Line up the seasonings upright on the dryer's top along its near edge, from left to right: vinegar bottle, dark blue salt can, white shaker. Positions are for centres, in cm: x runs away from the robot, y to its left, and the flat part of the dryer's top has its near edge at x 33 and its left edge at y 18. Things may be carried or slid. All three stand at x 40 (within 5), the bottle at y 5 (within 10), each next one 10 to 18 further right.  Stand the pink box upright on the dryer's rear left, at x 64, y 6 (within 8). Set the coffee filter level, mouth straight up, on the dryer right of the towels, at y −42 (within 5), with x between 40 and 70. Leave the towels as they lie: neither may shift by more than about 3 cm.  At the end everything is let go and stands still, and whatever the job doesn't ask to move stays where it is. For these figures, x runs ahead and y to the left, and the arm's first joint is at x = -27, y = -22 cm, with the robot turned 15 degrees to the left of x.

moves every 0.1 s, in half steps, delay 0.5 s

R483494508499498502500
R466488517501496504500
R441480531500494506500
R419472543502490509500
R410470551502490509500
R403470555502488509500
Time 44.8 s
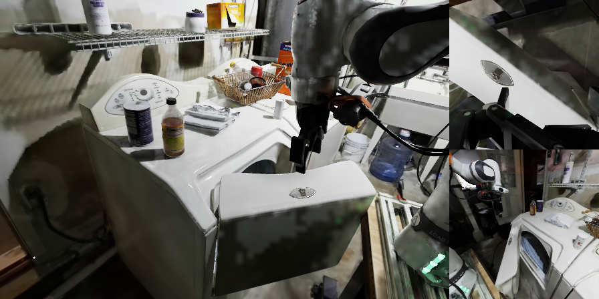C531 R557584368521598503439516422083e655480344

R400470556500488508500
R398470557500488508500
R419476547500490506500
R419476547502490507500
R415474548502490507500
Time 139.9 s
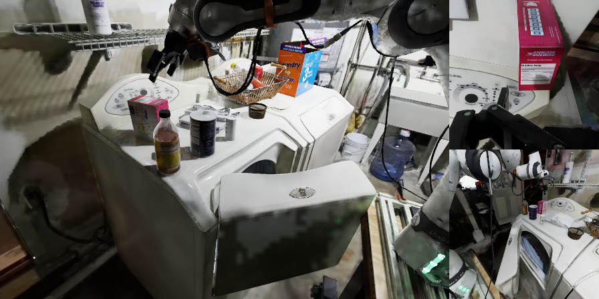C531 R452558439454587520460500408083e595507388

hold
hold
hold
hold
hold
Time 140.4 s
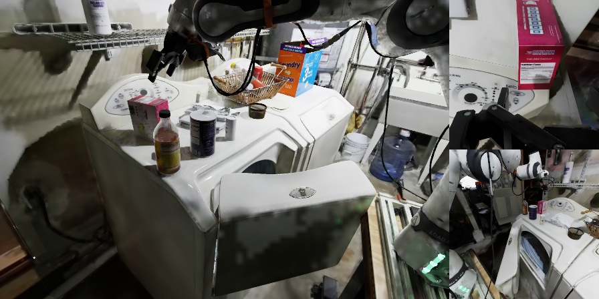C531 R452558438454586520460500408083e595508388

hold
hold
hold
hold
hold
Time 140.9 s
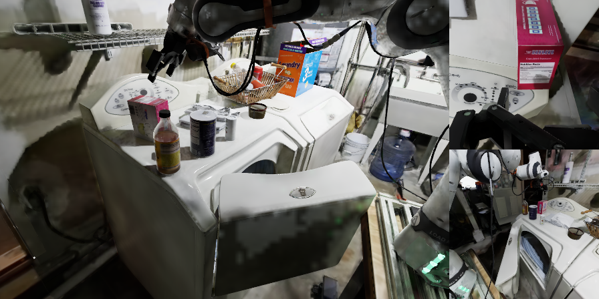C531 R452558438454586520461500408083e595508388

hold
hold
hold
hold
hold
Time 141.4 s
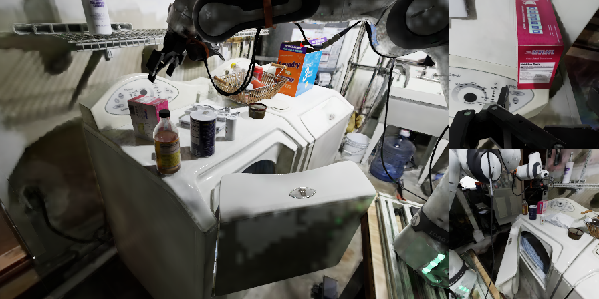C531 R452558438454586520461500408083e595508388

done
